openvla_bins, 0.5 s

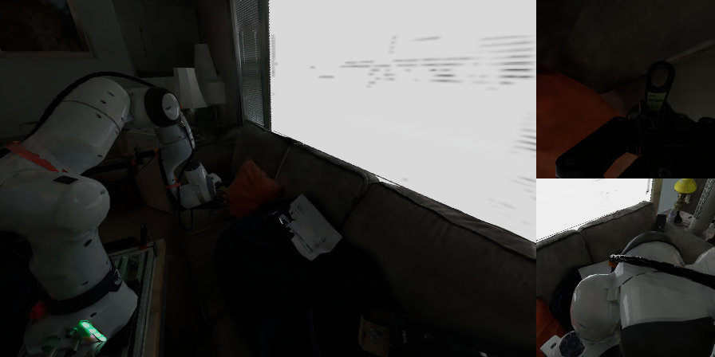R -292 154 1165, 7 61 79, -100 4 5, 18. Camera 969, -2 -89 -46

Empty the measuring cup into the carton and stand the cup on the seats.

103 143 165 128 118 122 0
